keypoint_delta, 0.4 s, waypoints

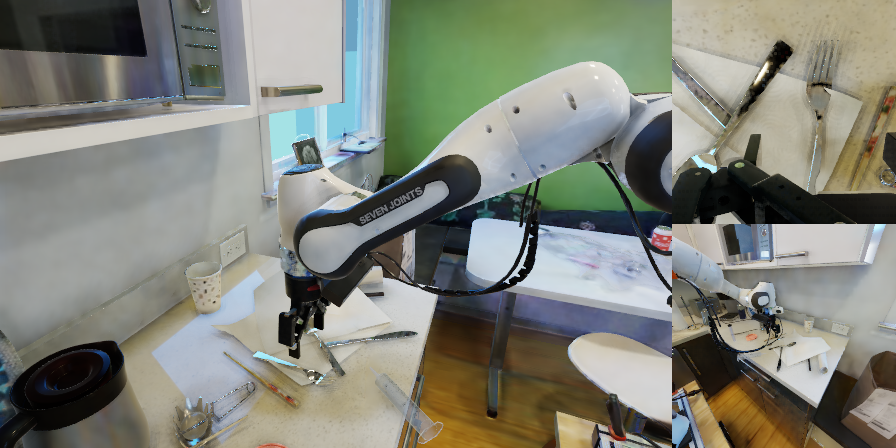R -57 479 604, -1 100 2, -45 2 -89, 87. Camera 556, 0 36 93, 100 0 0

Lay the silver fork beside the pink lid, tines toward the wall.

R472509509505502496502500497
